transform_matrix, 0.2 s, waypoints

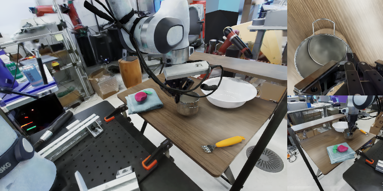R 526 5 77, -1 -1 -100, -88 48 0, 4. Camera 180 -333 420, 42 73 -53, 81 -57 -15
matrix: -0.476 -0.880 -0.008 0.526 -0.879 0.476 -0.006 0.005 0.009 0.004 -1.000 0.077; gripper: 0.004

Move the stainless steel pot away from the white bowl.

matrix: -0.481 -0.877 -0.001 0.525 -0.877 0.481 -0.002 0.006 0.002 0.000 -1.000 0.088; gripper: 0.000
